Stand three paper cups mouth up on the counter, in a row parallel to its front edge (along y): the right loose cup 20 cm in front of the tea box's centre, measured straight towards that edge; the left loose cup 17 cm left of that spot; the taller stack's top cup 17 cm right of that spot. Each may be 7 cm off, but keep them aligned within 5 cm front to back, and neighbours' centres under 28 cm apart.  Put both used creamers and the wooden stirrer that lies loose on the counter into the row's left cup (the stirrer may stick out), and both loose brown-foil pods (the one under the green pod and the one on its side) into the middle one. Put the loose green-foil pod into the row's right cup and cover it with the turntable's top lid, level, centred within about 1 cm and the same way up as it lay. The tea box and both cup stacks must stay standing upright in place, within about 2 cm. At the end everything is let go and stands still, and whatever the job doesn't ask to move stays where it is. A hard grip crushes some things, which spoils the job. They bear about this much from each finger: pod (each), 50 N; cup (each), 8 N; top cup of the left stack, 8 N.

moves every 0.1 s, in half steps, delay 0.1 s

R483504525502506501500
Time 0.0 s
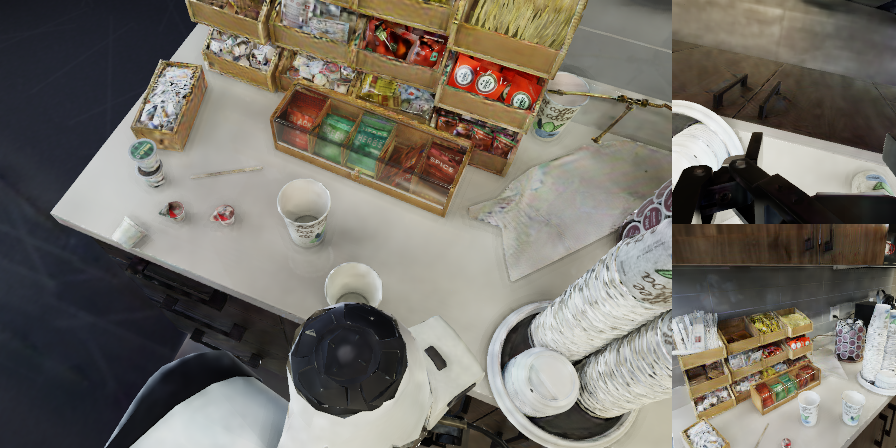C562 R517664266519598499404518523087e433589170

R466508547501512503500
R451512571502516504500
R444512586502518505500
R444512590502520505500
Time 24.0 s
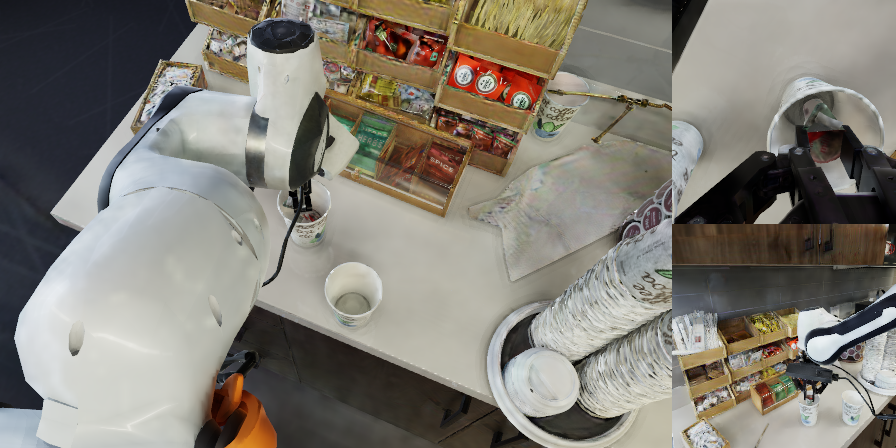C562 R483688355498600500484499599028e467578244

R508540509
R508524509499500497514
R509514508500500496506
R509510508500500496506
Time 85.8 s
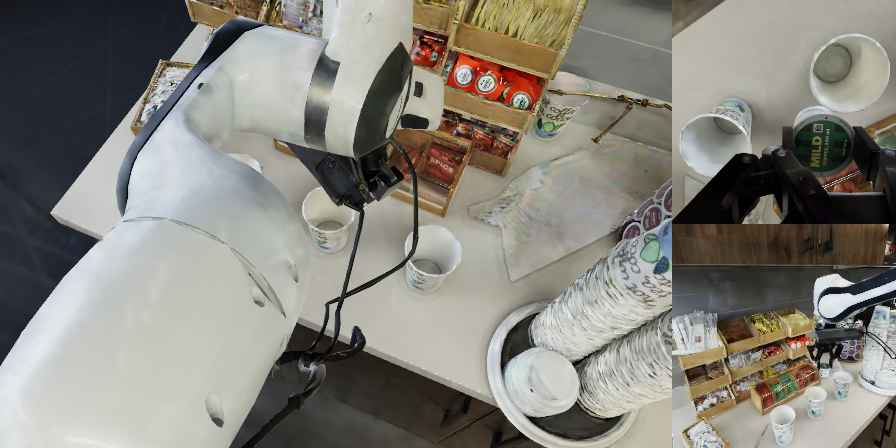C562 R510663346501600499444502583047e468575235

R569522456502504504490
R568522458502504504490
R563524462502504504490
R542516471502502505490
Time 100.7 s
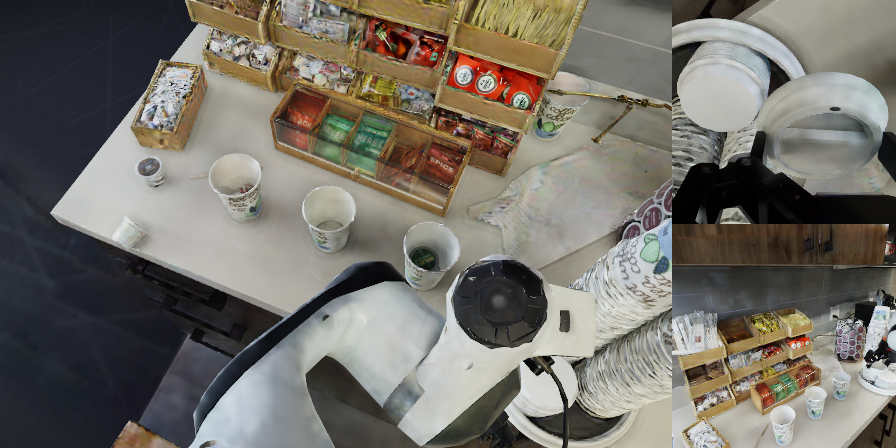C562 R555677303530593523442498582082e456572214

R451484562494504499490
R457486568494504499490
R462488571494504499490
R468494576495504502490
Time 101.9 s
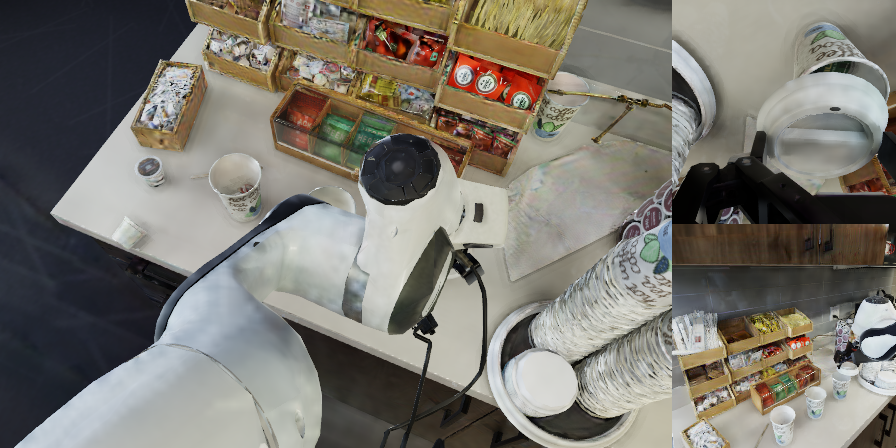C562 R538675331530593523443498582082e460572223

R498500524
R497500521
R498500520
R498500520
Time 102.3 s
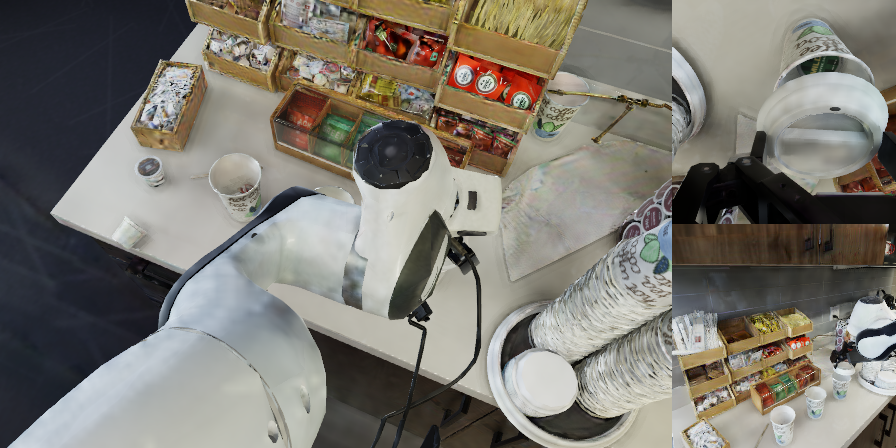C562 R537675335530593523443498582082e461572225

R499500518
R502500513
R502500508
R505500503
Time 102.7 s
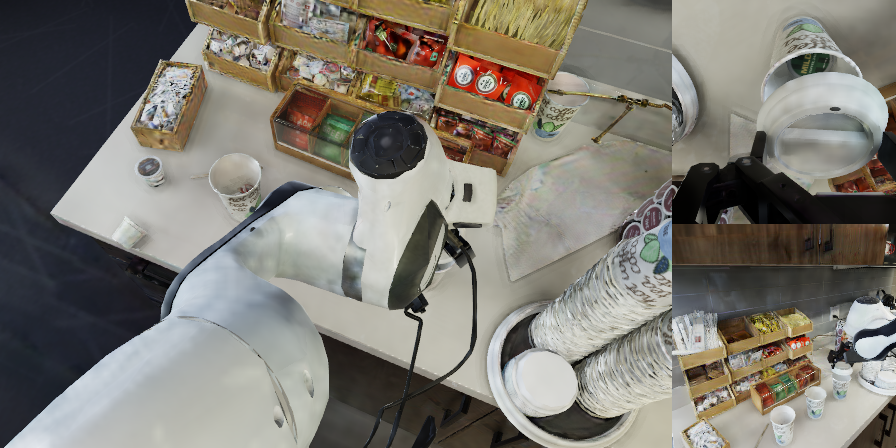C562 R536675337530593523443498582082e462573226

R503498502
R504498500
R504498500
R503498502
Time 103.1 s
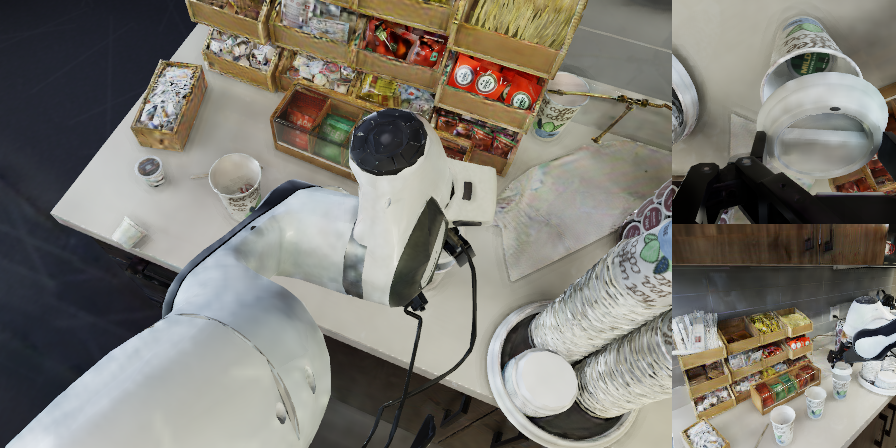C562 R536675337530593521443499582082e463573227

R503500502
hold
R503502499
R504502498
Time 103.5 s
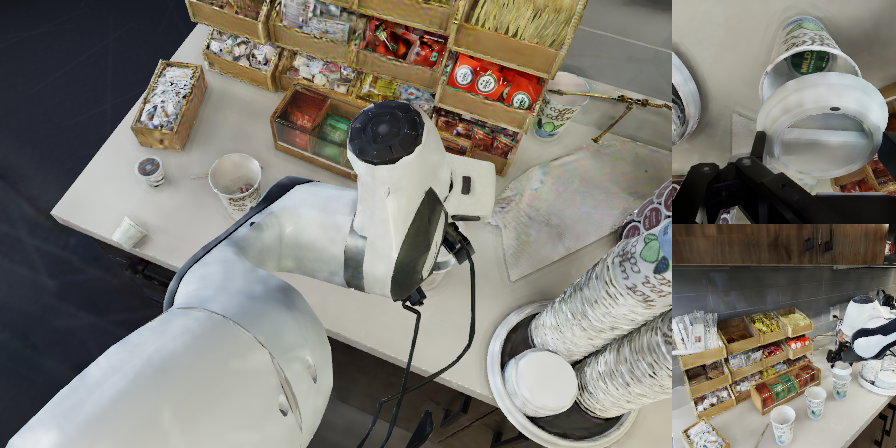C562 R536675337530593520444500583082e463573227

R504500498
hold
hold
hold
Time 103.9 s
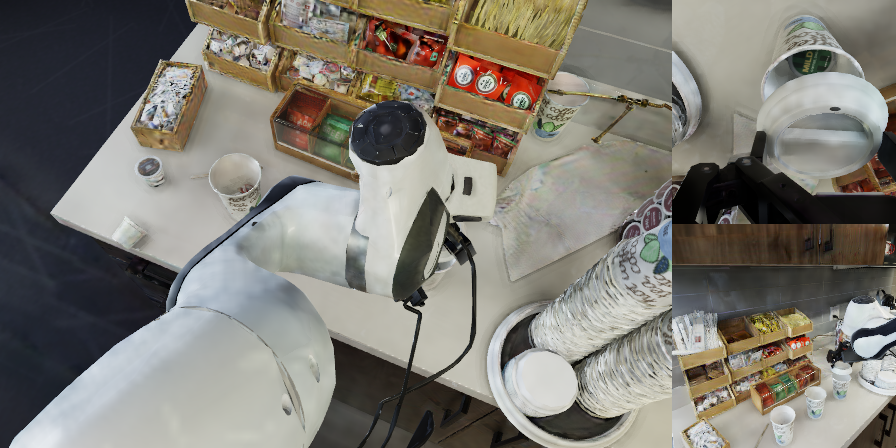C562 R537675337530593520444500583082e463573227

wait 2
R499512497
R499522497
R498532495
R498532496
R497530498
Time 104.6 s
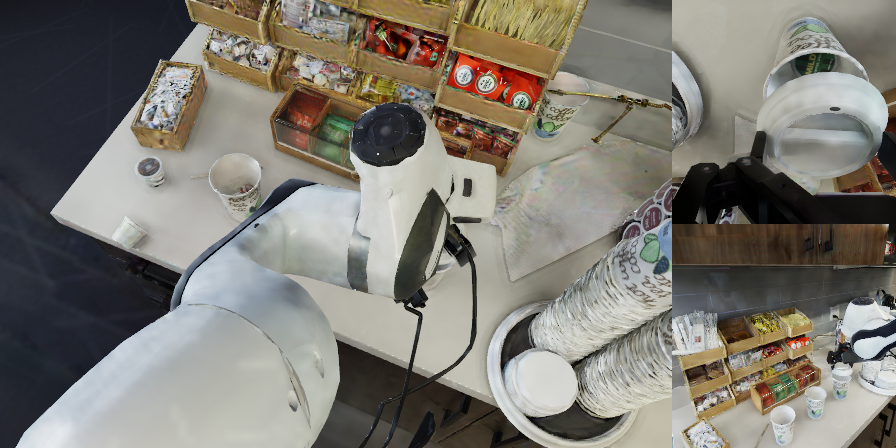C562 R537678337530594518444502583082e464573228

R496528500
R496526500505500498490
R497526498505500498490
R497528498505500498490
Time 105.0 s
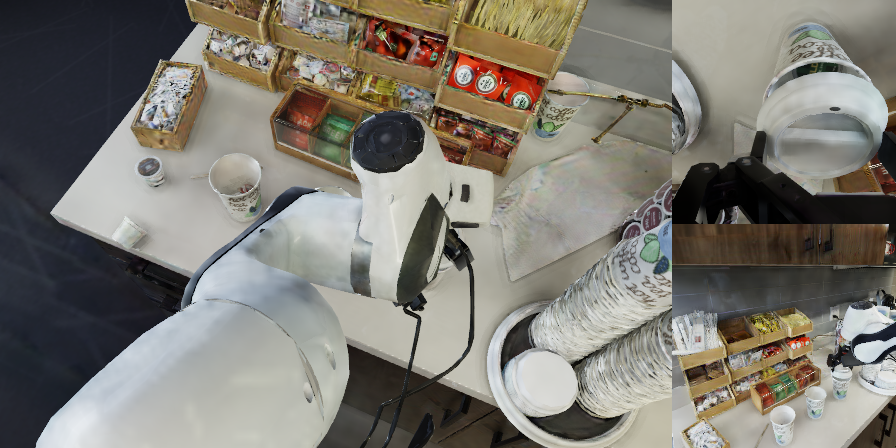C562 R537680337530594518444502583082e466573229

R497522498
R496516500
R496510500
R496506500
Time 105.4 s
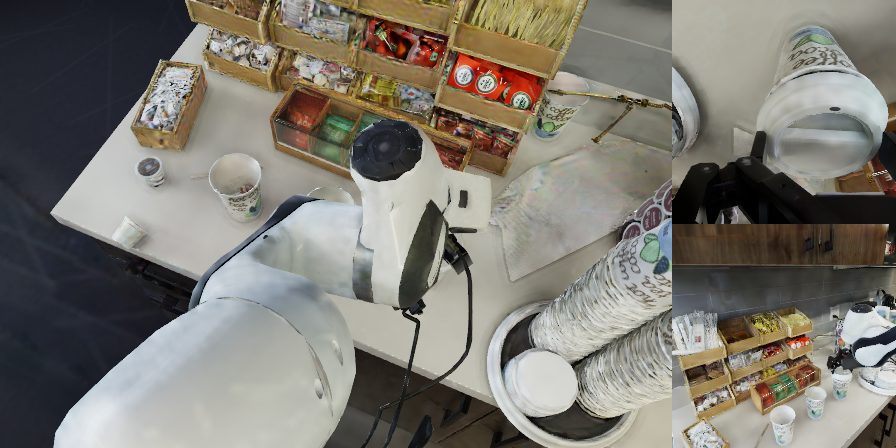C562 R537683337530593519444502583082e466574230

R496504500
R496504500
R497506498
R498504496
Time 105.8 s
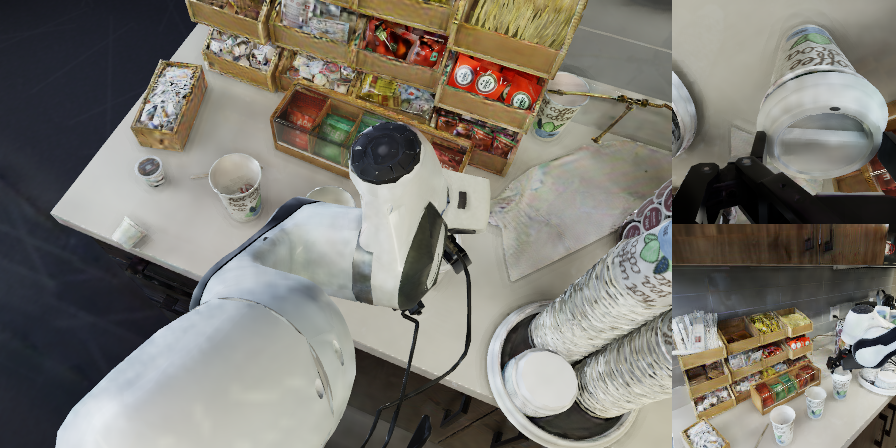C562 R537683337531593520444501583082e467574230

R498500495
R499498497
R499496497
R499496497
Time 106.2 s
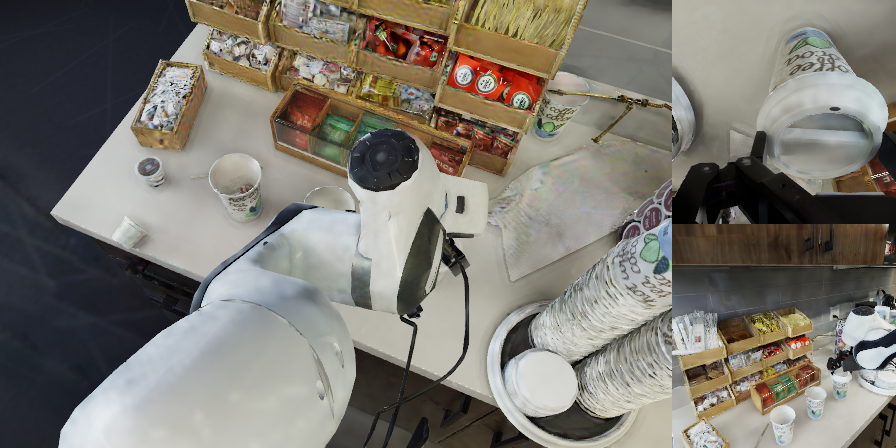C562 R537684337531593521444500583082e466574230

R499496497
R499496497
R499496497
hold
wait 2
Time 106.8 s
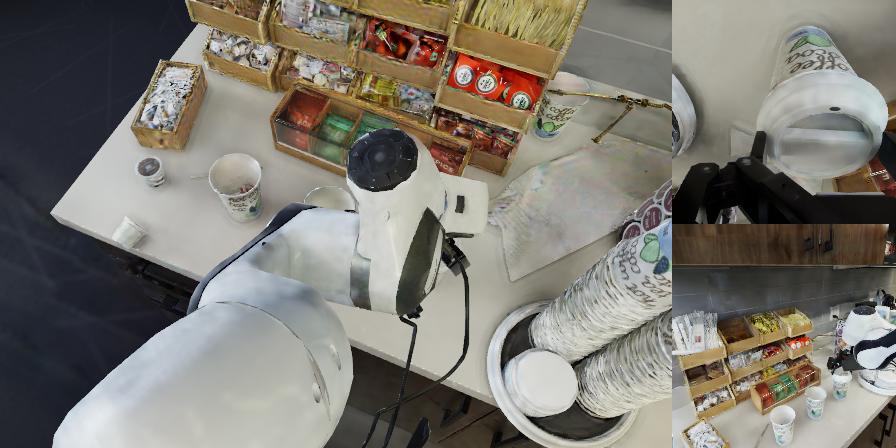C562 R537683337531593521444500583082e466573229

hold
R500502500499500502514
R500500500499500502505
R500500500499500502505
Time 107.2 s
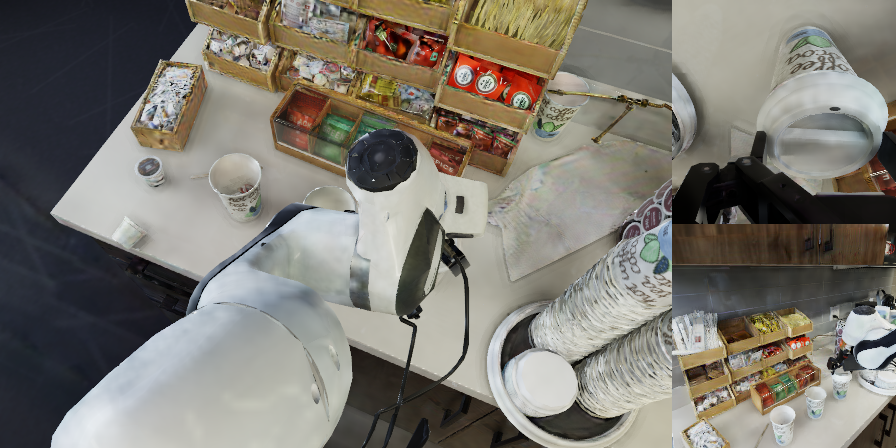C562 R537683336531593521444500583087e466573229

hold
R498476499
R498450499
R486430501
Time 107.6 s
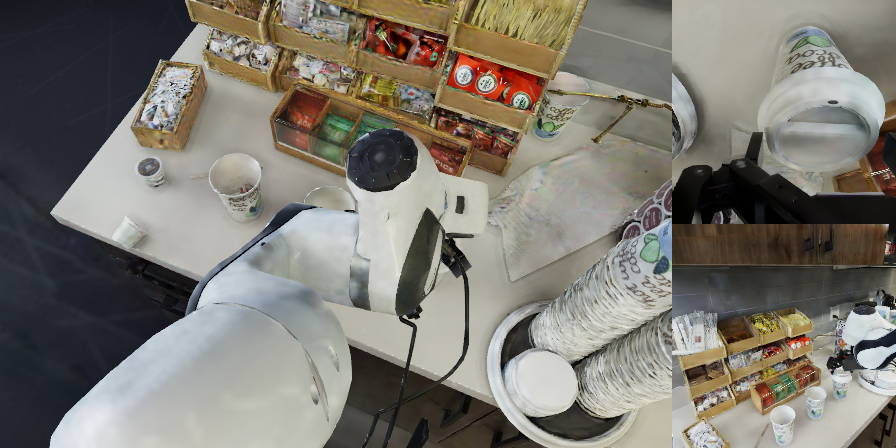C562 R537682336531593521445500583087e465573228

R473418508
R445438520497496505500
R423462530496494507500
R409486538495494509500
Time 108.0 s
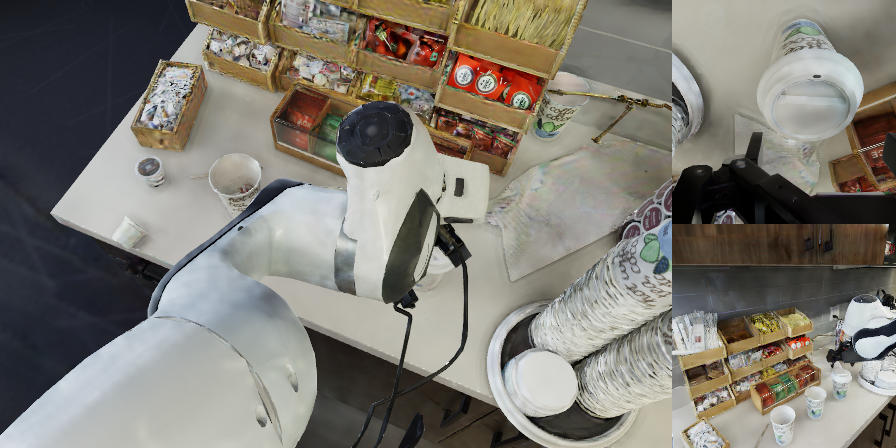C562 R532672337531593520445500583087e460572225

R407500542494494510500
R409504543494498510500
R411504544494498510500
R412504546494500510500
